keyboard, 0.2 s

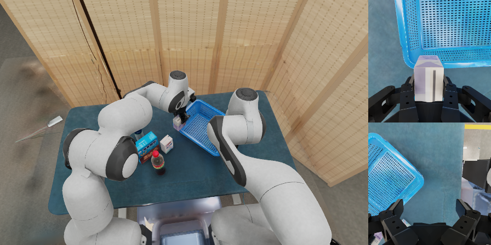R 189 828 449, -1 100 2, 9 3 -100, 85. L -34 941 648, -1 100 0, 74 1 -67, 37. Camera 1148, -1 83 55, 100 1 0

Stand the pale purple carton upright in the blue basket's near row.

L> d26 f12 w4 q1 x37
